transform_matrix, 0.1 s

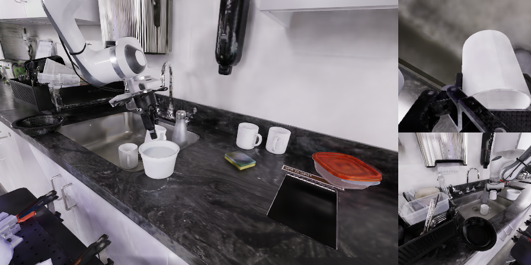R 532 29 183, 8 -31 -95, 82 57 -12, 71. Camera 31 -470 490, 79 48 -38, 55 -83 8
matrix: -0.573 0.815 0.082 0.532 0.763 0.567 -0.310 0.029 -0.299 -0.115 -0.947 0.183; gripper: 0.071

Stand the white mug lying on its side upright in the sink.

matrix: -0.482 0.854 0.198 0.526 0.769 0.520 -0.373 0.027 -0.421 -0.028 -0.907 0.151; gripper: 0.031
